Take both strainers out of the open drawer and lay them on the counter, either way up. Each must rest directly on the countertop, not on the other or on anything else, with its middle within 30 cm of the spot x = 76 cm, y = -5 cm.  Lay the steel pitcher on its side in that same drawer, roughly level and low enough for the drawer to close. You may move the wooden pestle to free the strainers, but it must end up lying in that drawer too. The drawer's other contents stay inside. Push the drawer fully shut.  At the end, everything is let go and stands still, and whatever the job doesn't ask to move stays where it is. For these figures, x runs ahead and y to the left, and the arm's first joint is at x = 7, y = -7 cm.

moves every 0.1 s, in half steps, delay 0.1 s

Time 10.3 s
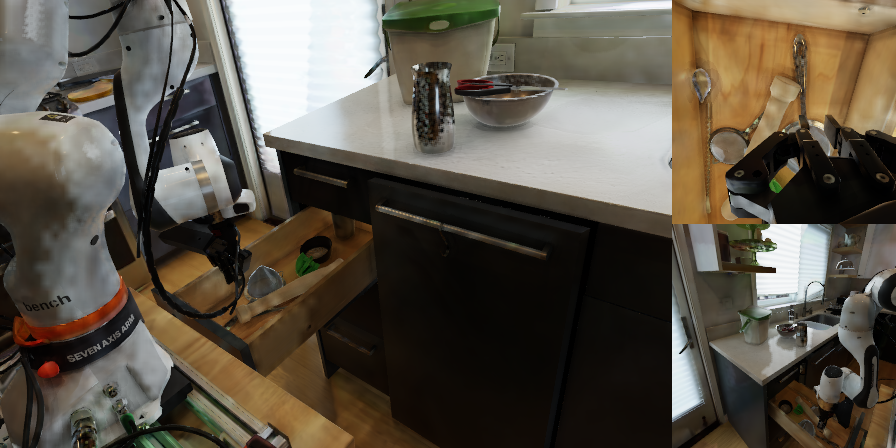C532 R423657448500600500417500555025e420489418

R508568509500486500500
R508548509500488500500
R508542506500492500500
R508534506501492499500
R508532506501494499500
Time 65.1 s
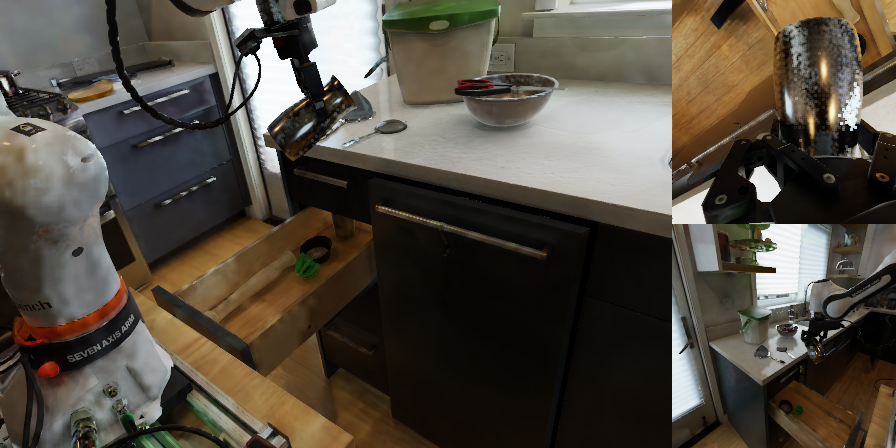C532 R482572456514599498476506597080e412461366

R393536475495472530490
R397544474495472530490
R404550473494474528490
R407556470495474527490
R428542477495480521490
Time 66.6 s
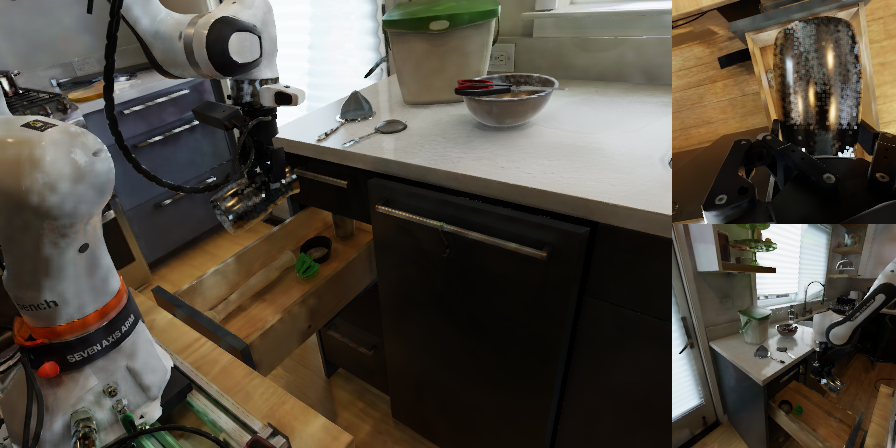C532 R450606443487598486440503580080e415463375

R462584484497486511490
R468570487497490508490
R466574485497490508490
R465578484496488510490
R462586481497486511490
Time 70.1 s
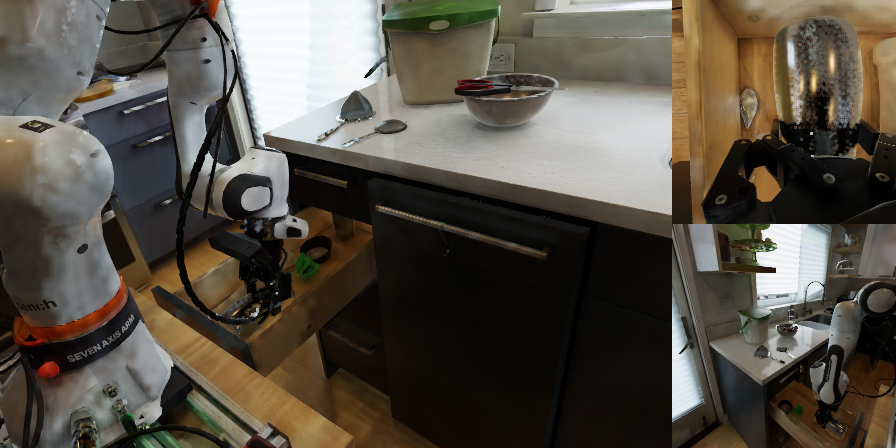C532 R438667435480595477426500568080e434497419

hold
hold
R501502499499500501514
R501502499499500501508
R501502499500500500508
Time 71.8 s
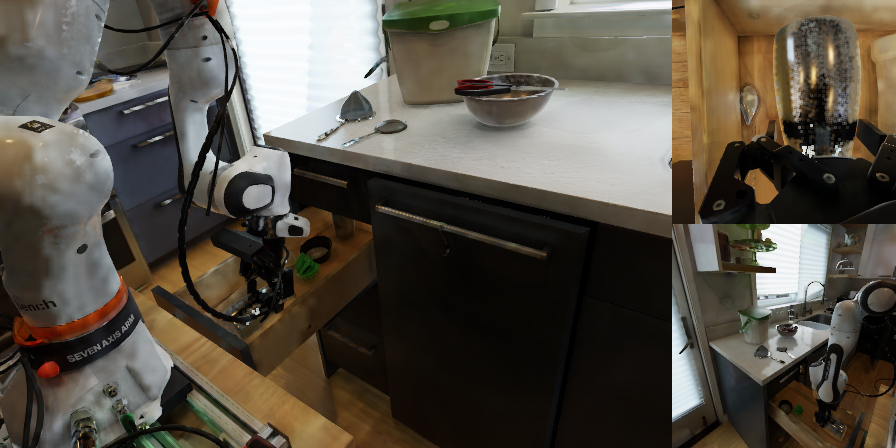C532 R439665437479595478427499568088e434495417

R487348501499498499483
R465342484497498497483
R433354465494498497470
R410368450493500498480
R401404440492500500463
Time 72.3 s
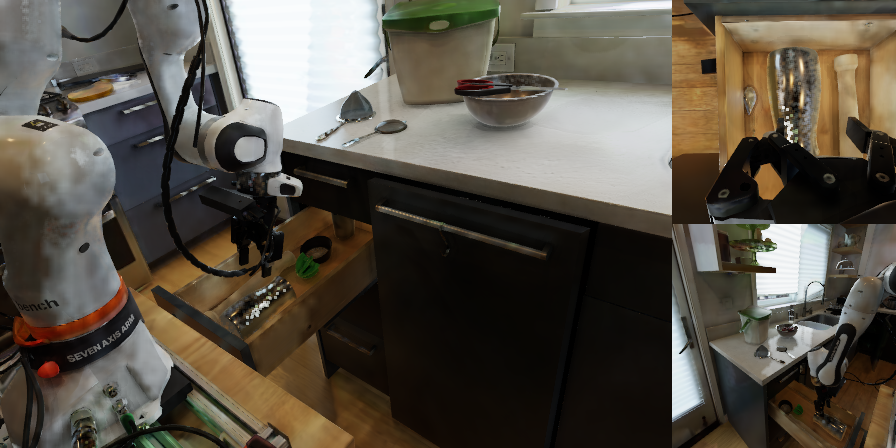C532 R434640439477595478426498567064e425478404

R399438436492502500470
R404462437492504500480
R405482439490504501472
R406492443491504503482
R409496449491504503483
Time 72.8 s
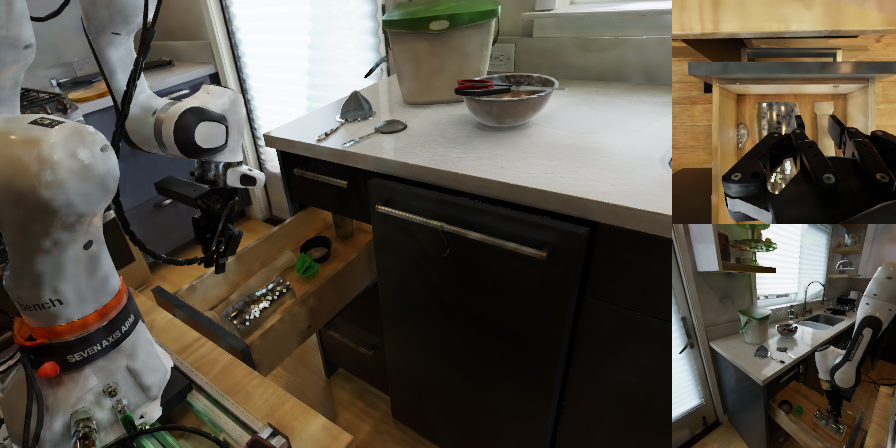C532 R416634430475593473425499566023e417470395

R415504452491504503476
R424508456494504500484
R437512461496506499487
R450514465497506497500
R469512474496504496500
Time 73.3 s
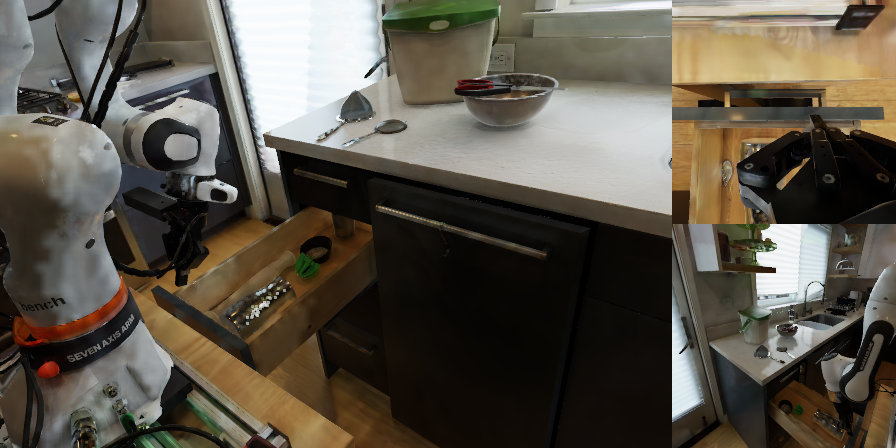C532 R402635424471591470425498566000e413470396

R479518478497504494500
R485522484499504496500
R485526484499504496500
R486526483
R488526484
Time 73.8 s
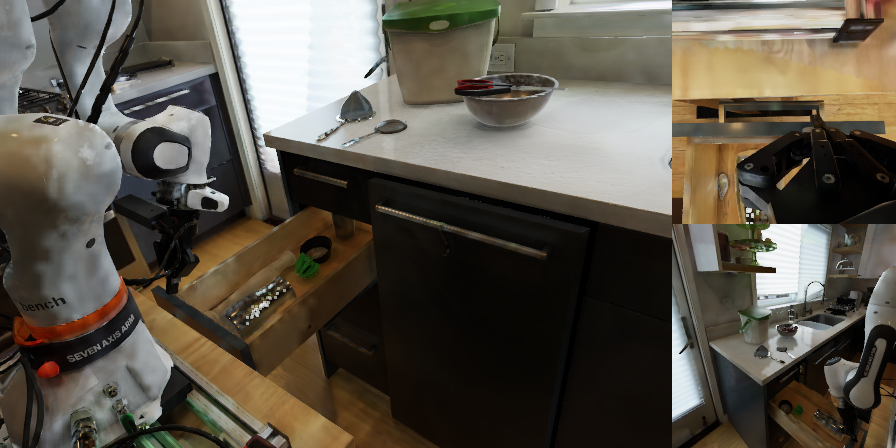C532 R399638422470590469425499567000e413471398

R488524484
R488522484
R489520486
R493514487
R496510490
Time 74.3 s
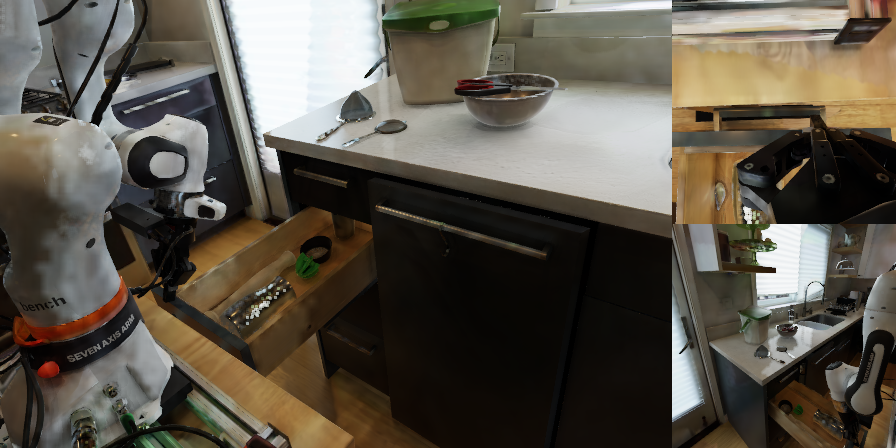C532 R397641420470590469426499567000e413473401

R499506493
R499506493
R500504494
R499504493
R499504493
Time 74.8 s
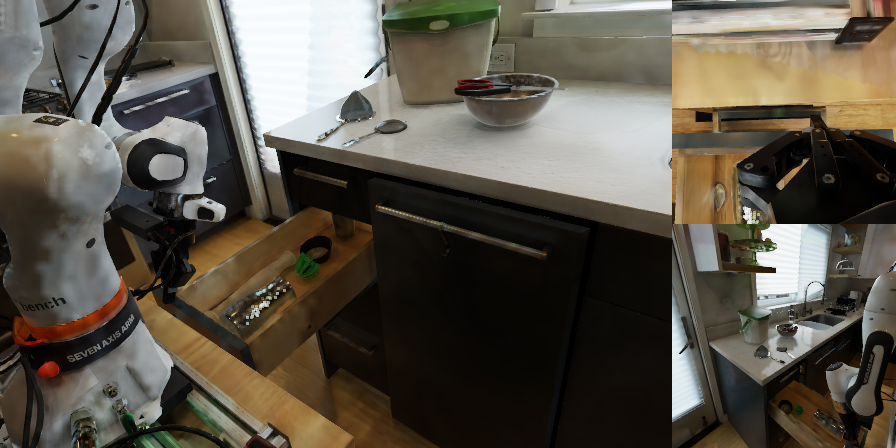C532 R397641420471590469426499567000e413473401

R499502493
R499502496
hold
hold
hold
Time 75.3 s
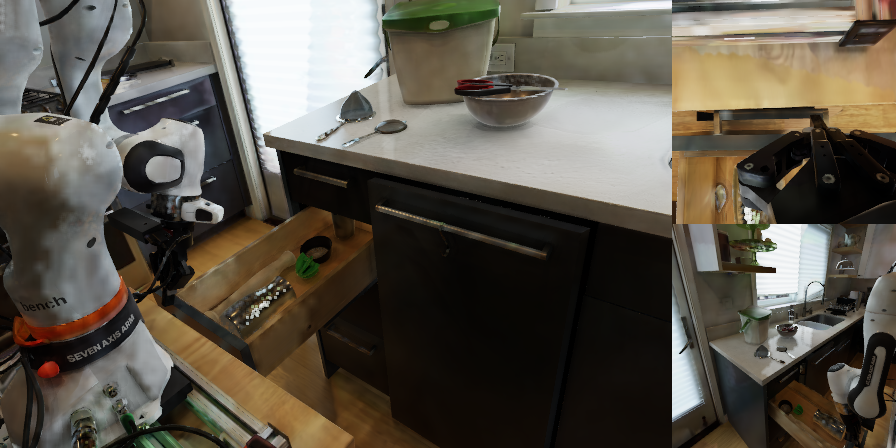C532 R397642419472591469426500567000e413474403

hold
R494526494
R488552487
R489550486
R490538487
R503524506
R514512526
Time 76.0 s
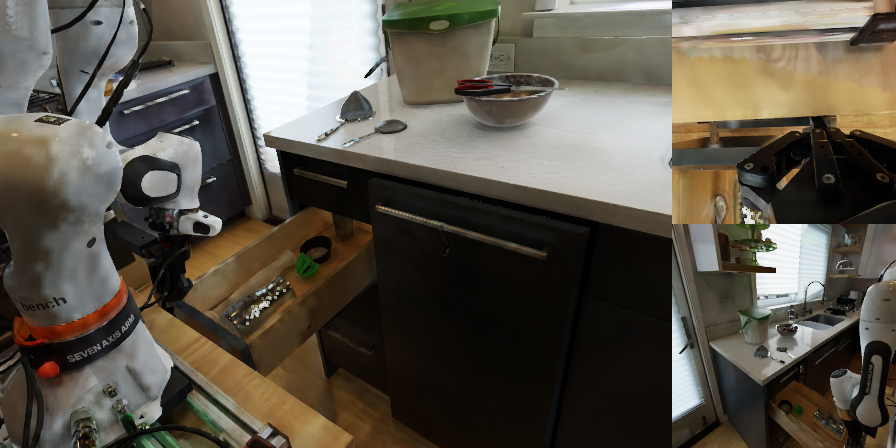C532 R395648416473591468426502568000e414478407

R533506549506498500500
R548506562510498496500
R562506570513498490500
R578508586519498485500
R582508591522498482500
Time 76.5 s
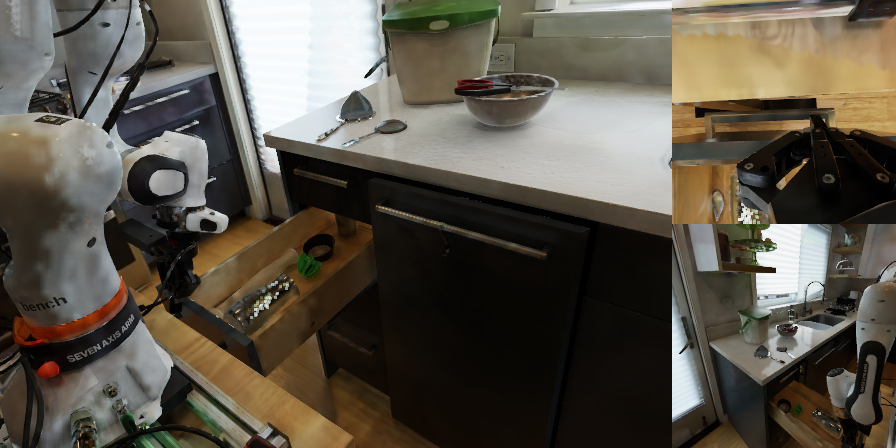C532 R400649423475593472427501568000e414479408

R586506595524498479500
R585506596524500479500
R582506593523500478500
R582506593523500478500
R583508595523500478500
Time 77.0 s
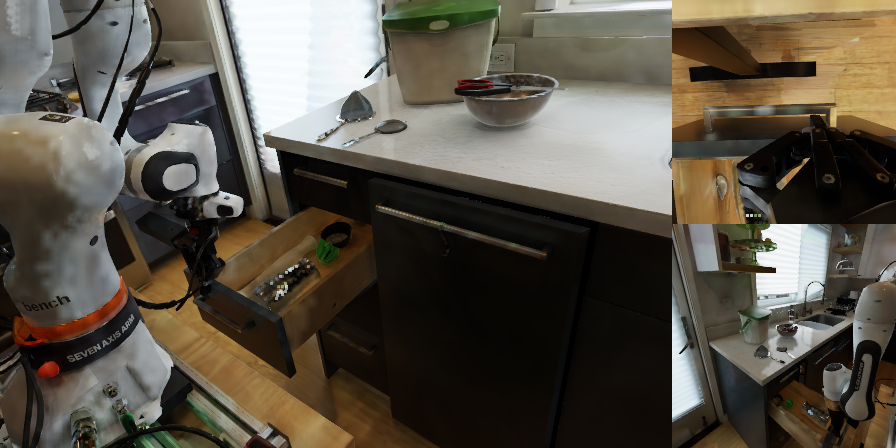C532 R413649436487598486426500567000e414480410

R582508593523500478500
R585508596523500478500
R584508599523500478500
R583506598522500479500
R584506599523500481500
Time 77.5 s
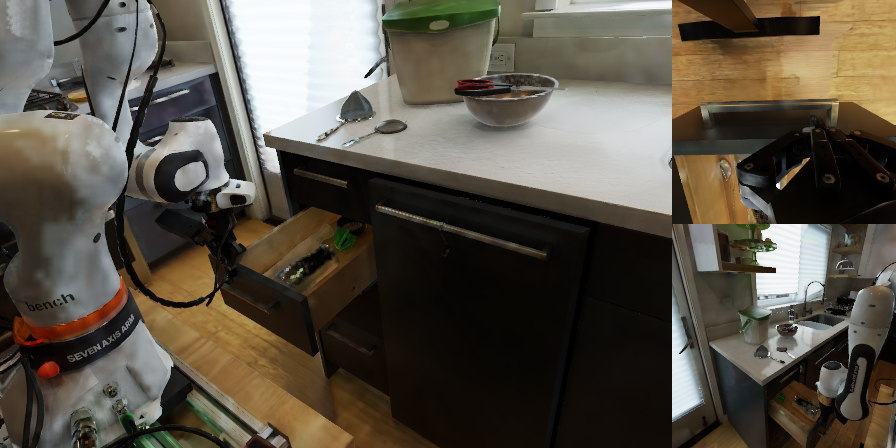C532 R424650448499600498426500567000e413482413

R586508601524500479500
R586506601523500481500
R587508602523500478500
R589508603523500478500
R587506602523498478500
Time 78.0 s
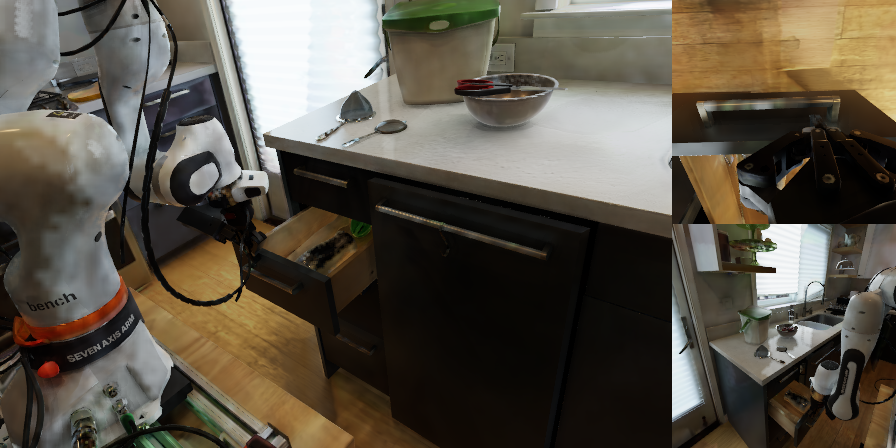C532 R436650461510599511427500568000e413487418

R587508602523498478500
R589508603522498479500
R587506602522498479500
R589506603522498479500
R589508603523496478500
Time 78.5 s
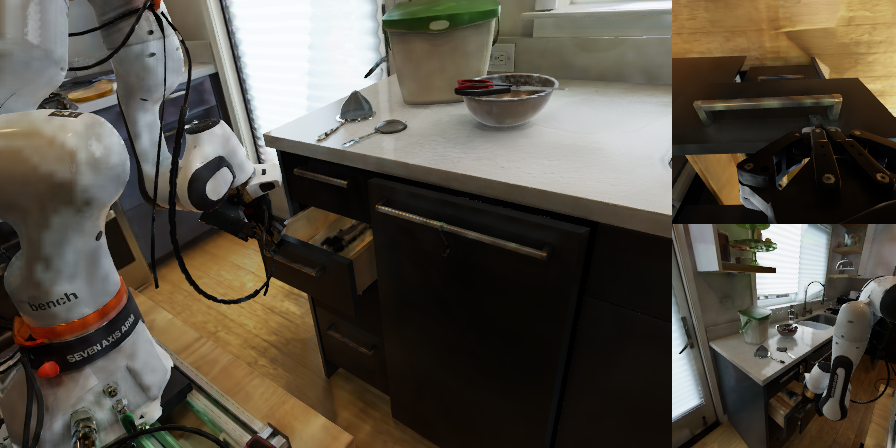C532 R449651476523594524427500569000e413495424

R587508602523496478500
R586506601522496479500
R580506595519496482500
R573506588517496483500
R557506568513496488500
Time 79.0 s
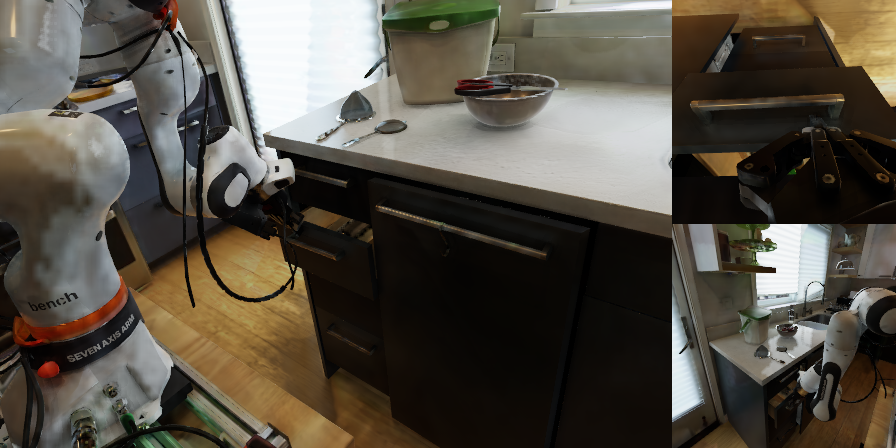C532 R461651488532588534427500569000e414503429

R550506560510496490500
R543504553507496493500
R542502549507496493500
R540500547507496493500
R539500546506496494500
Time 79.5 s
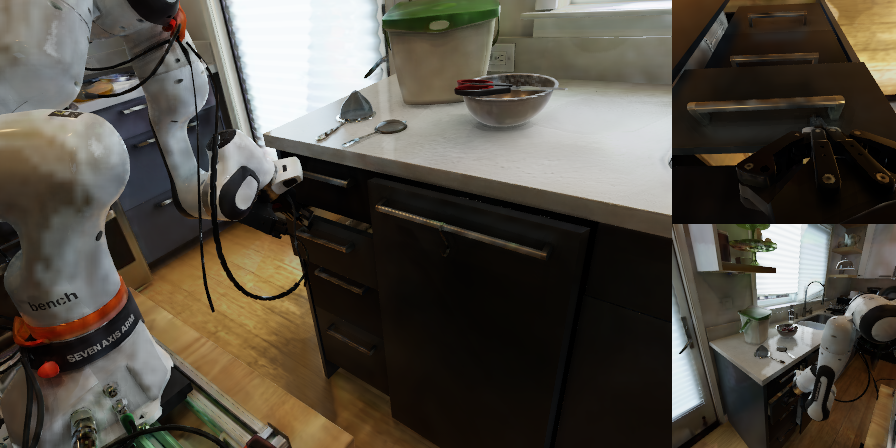C532 R465652494536586538427500569000e415508431

R535500542506496494500
R533500540504496496500
R533500540503496497500
R535500539
R533500537
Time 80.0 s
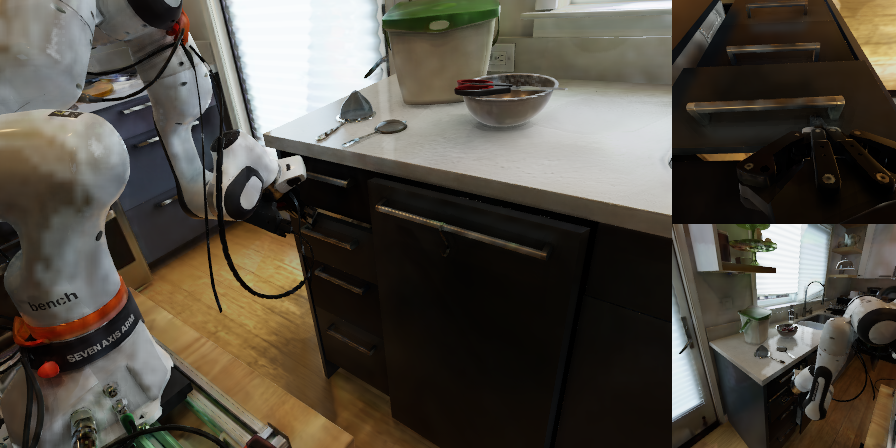C532 R468652496537584539427500569000e415509432

R529500533
R526500530
R524500527
R522500526
R521500524
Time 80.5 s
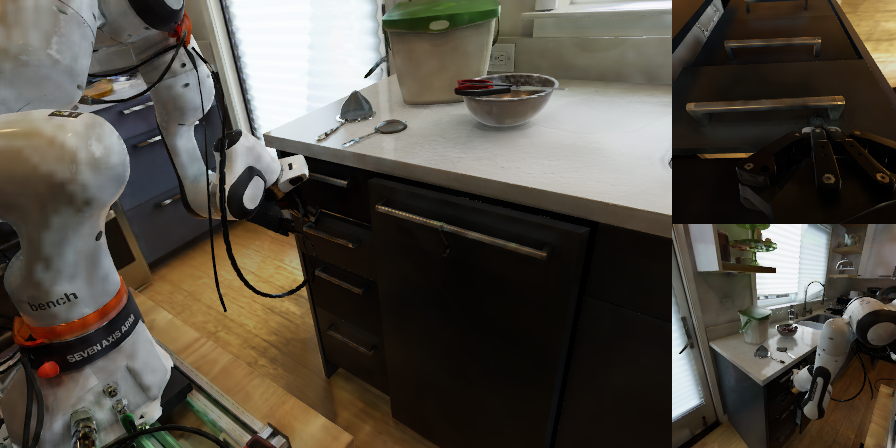C532 R469652498537584539427500568000e415510432

R519498523
R517498517
R510498510
R507496507e491504503
R507496507
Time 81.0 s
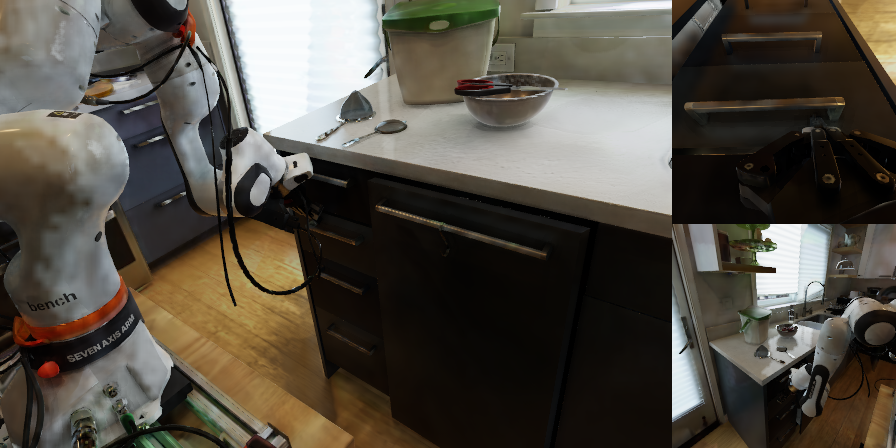C532 R470652500536585539426500567000e417511432

R507496507
R507494507
R507494507
R507492507
R507492507
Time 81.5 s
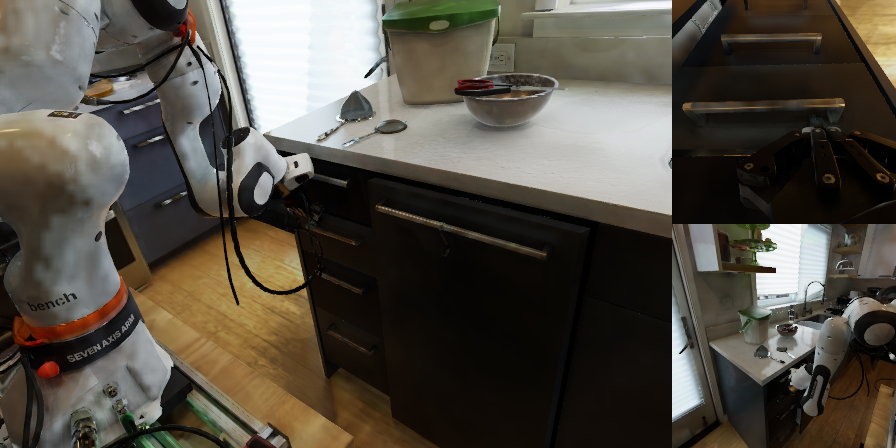C532 R470653500535585539426500567000e416511432

R507492507
R507492507
R507492507
R488474484503502497514
R467454463503502497509
R447426440500502500540
R429402415496504504534
R413384395490504510540
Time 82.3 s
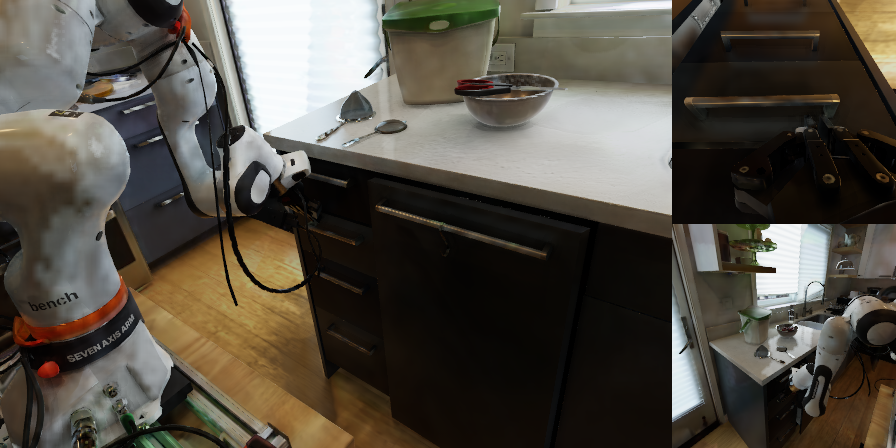C532 R468648498536584541425500566022e414506430

R424404404490504510540
R418402395486504514540
R438432410487504510540
R453454423489502508538
R464474434491502506528
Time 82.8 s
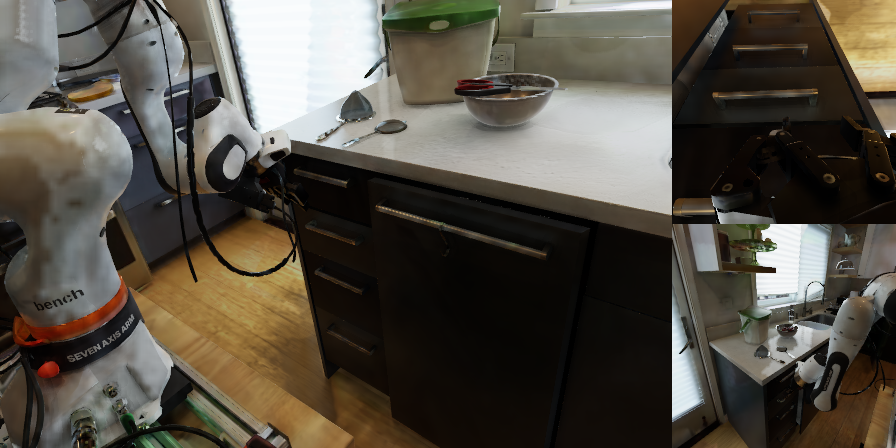C532 R459633491533587538426499567069e408492422

R474490444491500503519
R478496449493500501510
R478496454493500501500
R479496461494500503500
R485494470
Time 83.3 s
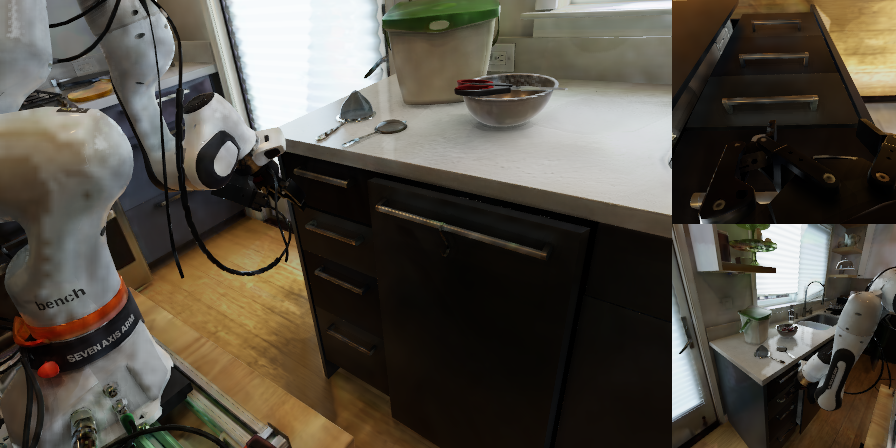C532 R457633486532588536426500567088e407488419

R493494481
R499496490
hold
R503502503
R504504504
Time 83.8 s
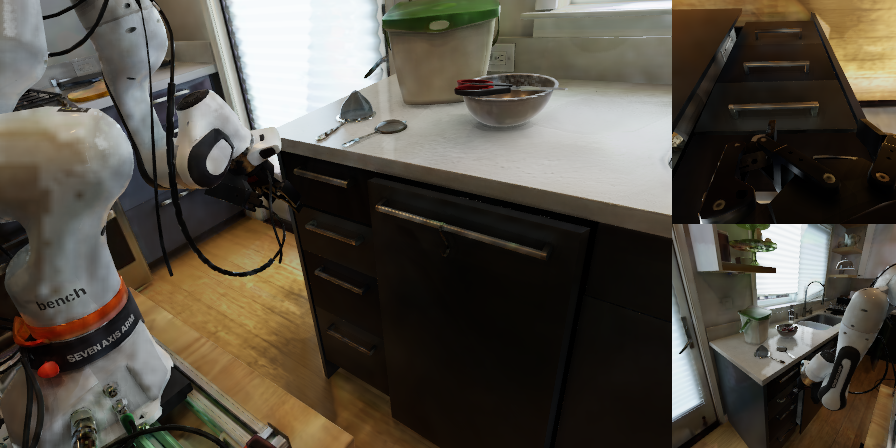C532 R455631483531588535426500567088e406486417

R504504504
R504504504
R504504504
R504504504
R504504504
R504504504
R503504506
R503504506
R503504506
R503506503
R503504503
R501504501
hold
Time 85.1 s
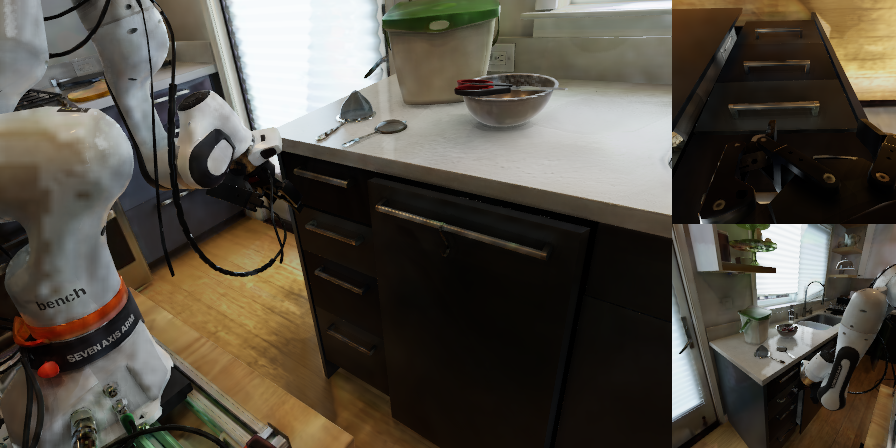C532 R456632484532588534426500567088e406486417

hold
hold
hold
hold
hold
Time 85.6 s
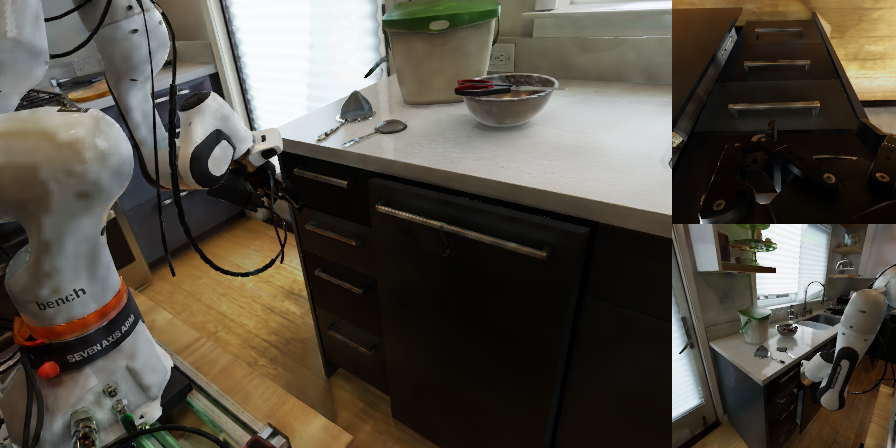C532 R456632484532588534426500567088e406487418

done
